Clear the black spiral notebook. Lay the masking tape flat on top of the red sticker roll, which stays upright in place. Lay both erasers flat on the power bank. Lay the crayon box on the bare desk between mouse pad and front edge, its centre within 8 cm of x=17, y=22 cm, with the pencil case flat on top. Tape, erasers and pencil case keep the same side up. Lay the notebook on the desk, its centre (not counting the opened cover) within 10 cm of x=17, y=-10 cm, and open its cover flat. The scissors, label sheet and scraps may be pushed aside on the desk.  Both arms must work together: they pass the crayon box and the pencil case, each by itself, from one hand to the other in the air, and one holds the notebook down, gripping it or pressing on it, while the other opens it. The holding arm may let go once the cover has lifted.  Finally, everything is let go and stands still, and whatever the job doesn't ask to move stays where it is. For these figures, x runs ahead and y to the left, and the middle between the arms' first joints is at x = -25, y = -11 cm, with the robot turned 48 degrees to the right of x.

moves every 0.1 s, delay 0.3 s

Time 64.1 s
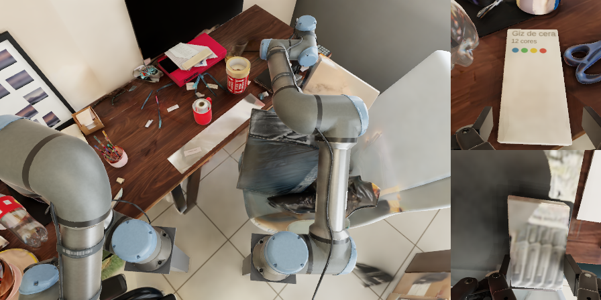C564 R589750477510599504559491581056 L366751272481571568596499528087

R500498500
R500498500
R500498501
hold
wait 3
R475478497499497500490
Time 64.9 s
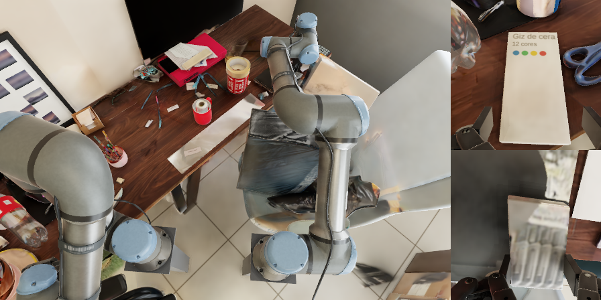C564 R589747478510599504559491581056 L366749272481571568596500528087

R422431486498491501490
R377389469498484501490
R409416474499488501490
R441446476499492500490
R478481491
R482485493
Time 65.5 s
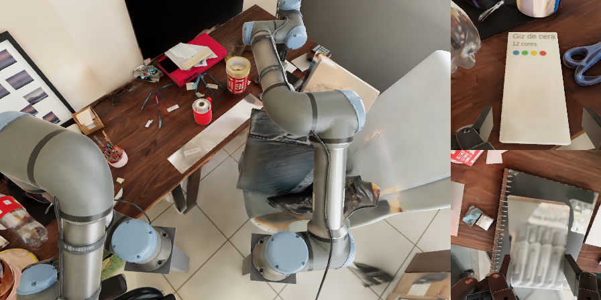C564 R561722472508600503548493587056 L366749271481571568596500528087

hold
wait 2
R486499497500497500490
R448494487501489500490
R397487469501478500490
R356481446501468500490
